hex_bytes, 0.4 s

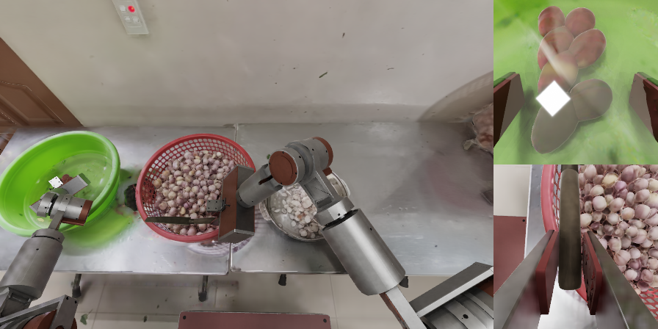R -91 590 198, -50 87 0, 1 1 100, 15. L -667 769 376, -48 72 50, 72 -1 69, 70. Camera 796, -2 85 52, 100 2 0

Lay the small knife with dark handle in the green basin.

800800800800800800FFF94488A5187007F693B2D8
